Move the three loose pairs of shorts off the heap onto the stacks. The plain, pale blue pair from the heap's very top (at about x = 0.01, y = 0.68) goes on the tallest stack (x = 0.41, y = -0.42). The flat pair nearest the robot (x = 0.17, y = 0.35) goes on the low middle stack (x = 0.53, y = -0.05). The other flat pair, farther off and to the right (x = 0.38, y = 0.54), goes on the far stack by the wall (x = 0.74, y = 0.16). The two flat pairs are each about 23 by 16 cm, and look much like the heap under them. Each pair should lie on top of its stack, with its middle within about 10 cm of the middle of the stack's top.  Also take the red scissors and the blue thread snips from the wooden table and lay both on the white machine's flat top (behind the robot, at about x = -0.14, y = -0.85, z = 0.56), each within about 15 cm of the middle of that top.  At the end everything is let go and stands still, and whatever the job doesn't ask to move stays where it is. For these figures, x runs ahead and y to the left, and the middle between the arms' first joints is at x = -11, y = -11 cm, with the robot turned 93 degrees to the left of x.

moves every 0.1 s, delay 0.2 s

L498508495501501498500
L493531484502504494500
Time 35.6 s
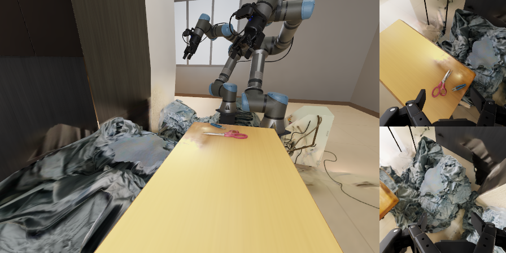C522 R491503576454587481460498591088 L551503442455587480459500591088

L486565472504508489500
L481599468505511483500
L480622473506514479500
L483635486506517477500
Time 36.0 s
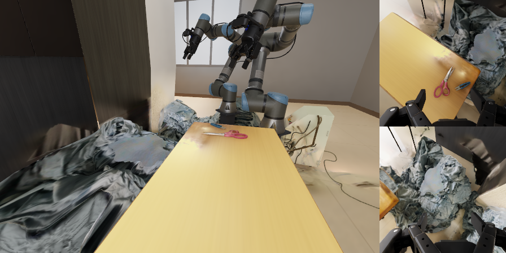C522 R491503576454587481460498591088 L547518435462591485464501593088

L490634500506518478500
L497621512505517479500
L503596517503514483500
L504561514502509489500
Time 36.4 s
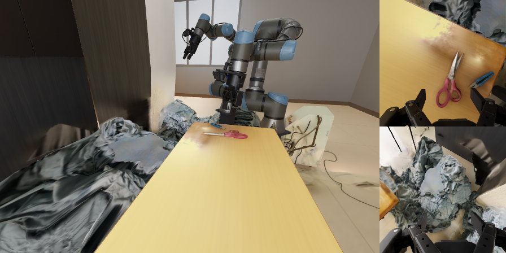C522 R491503576454587481460498591088 L542565431487599497485501599088

L503527507501504495500
L501507502
L500501500
hold
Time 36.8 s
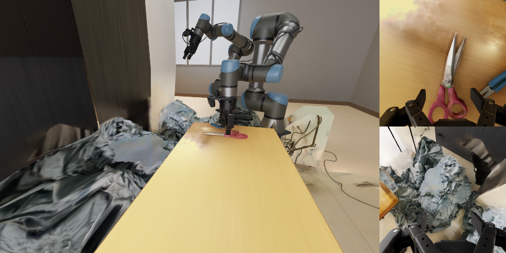C522 R491503576454587481460498591088 L543585435500600500495500600088

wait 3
L500501500500500500470
L500502500500500500470
L500503500500500500472
L500503501500500500488
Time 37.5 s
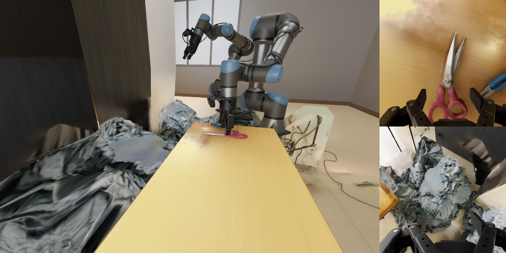C522 R491503576454587481460498591088 L543586435500600500495500600086

L501503501
L501503501
L501503500
L501503500
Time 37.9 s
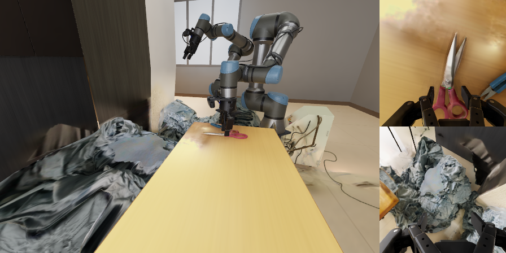C522 R491503576454587481460498591088 L543586435500600500495500600058

L501503500
L501503501
L501503500
L501503500
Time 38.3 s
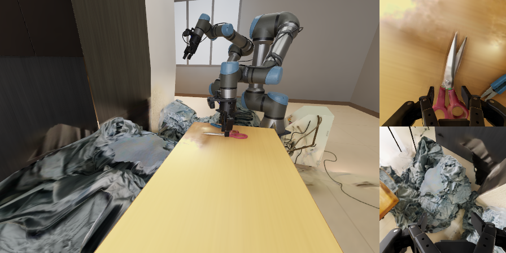C522 R491503576454587481460498591088 L543587435500600500495500600058

L501503500
L501503501
L501503501
L501503500
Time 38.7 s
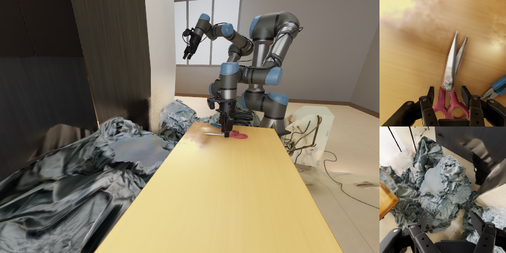C522 R491503576454587481460498591088 L543588435500600500495500600058

L501503500
L501503500
L501503501
L501503500
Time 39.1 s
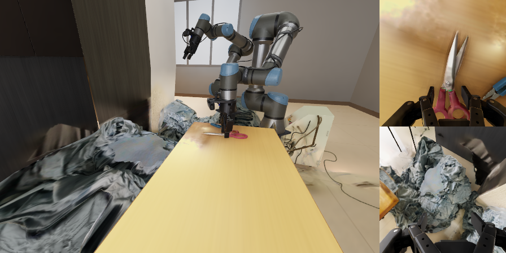C522 R491503576454587481460498591088 L543589435500600500495500600058

L501503501
L500500500
L500500500
hold
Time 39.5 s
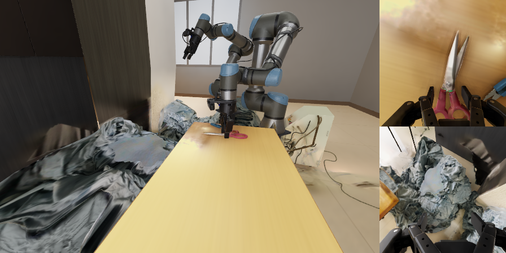C522 R491503576454587481460498591088 L543589435500600500495500600058

L500499500
hold
L500497500
L500494500
L500495500
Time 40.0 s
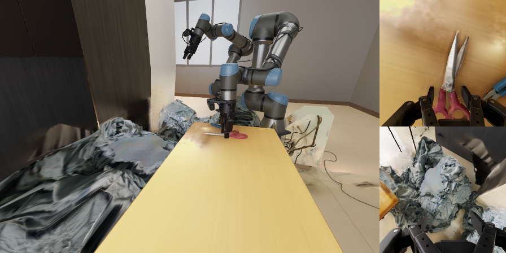C522 R491503576454587481460498591088 L543589434500600500495500600058

L500497500
hold
hold
hold
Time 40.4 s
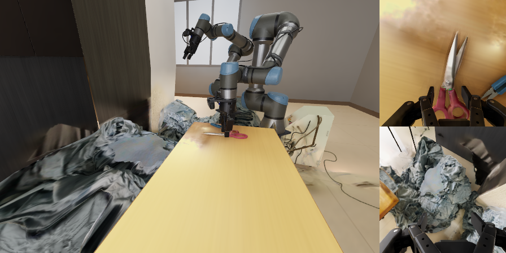C522 R491503576454587481460498591088 L543588434500600500495500600058

L500500500499500500460
L500500500499500500460
L500500500500500500460
L501500501500500500460
L501501501500500500468
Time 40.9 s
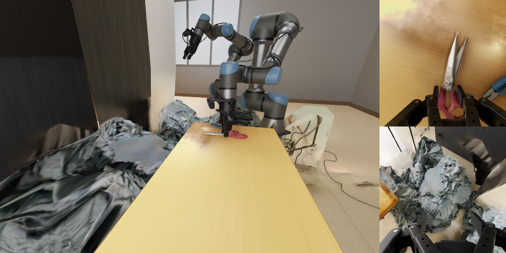C522 R491503576454587481460498591088 L543587434500600499495501600036

L500501500500500500468
L500500500500500500468
hold
hold
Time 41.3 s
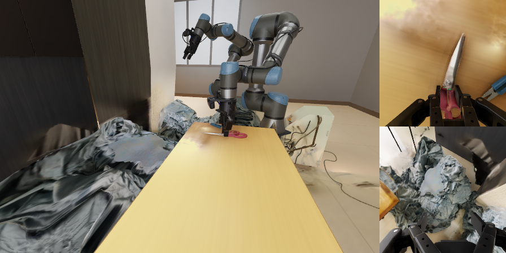C522 R491503576454587481460498591088 L543587434500600500495500600032

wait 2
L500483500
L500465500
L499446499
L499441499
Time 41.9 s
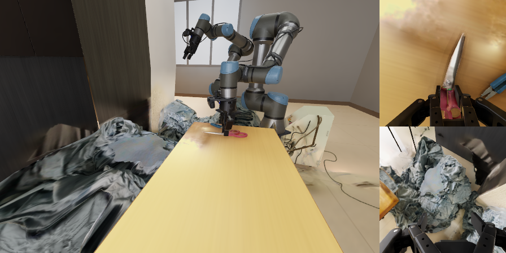C522 R491503576454587481460498591088 L543585435500600500495500600032

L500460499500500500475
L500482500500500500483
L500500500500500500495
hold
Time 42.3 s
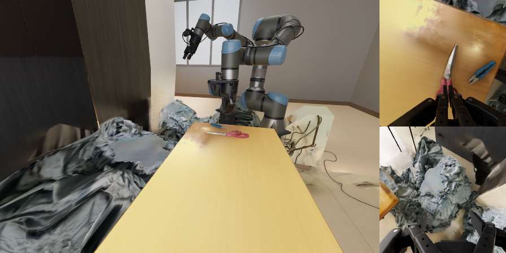C522 R491503576454587481460498591088 L543568434500600500495500600003

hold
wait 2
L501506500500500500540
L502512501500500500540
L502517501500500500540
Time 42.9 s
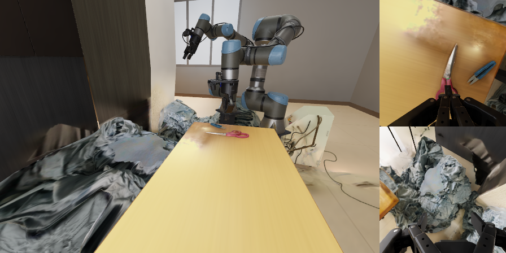C522 R491503576454587481460498591088 L543568434500600500495500600001

L502511500500500500539
L502510500500500500527
L502510500500500500515
L502513501
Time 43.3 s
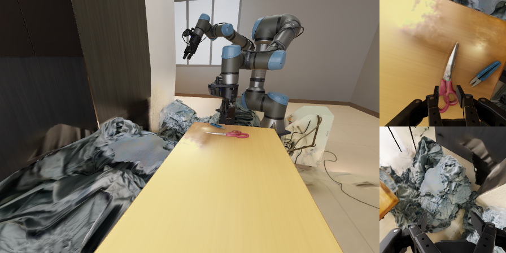C522 R491503576454587481460498591088 L543572435500600500495500600045

L502512500
L502511500
L501510500
L501509500
